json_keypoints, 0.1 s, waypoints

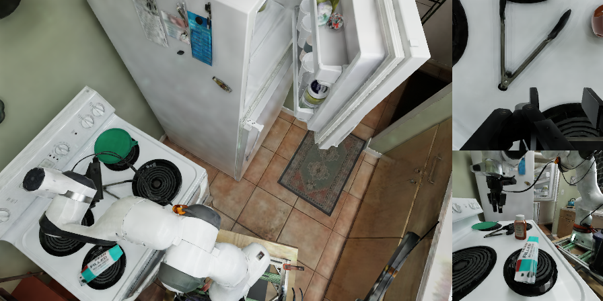R 142 642 173, 3 3 -100, -89 -45 -4, 48. Camera 101 75 1159, 34 8 -94, 23 -97 0
{"arm": {"points": [138.5, 637.8, 293.0, 172.7, 657.1, 174.6, 112.1, 626.1, 171.6]}}

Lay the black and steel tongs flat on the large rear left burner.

{"arm": {"points": [208.6, 664.8, 242.5, 241.0, 668.9, 123.0, 185.5, 643.8, 122.7]}}
